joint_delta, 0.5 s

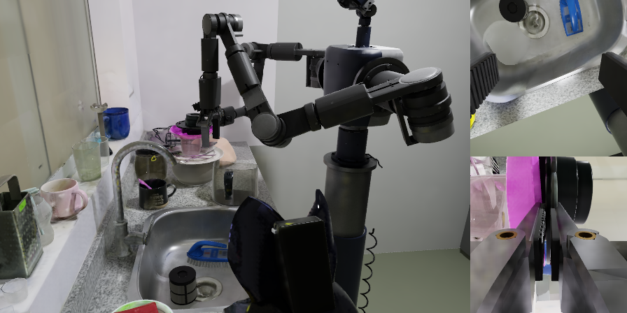R joints -3 44 -84 -82 -99 90 97, 495 -464 399, 61 79 5, -3 -4 100, 4. L joints -156 -108 126 -82 -41 138 -39, 508 148 495, 1 -1 -100, -42 -91 0, 73. Camera 545 1217 839, -10 -93 -34, -99 10 0

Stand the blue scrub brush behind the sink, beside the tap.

R500500501497503500496549 L500500500500500500500502
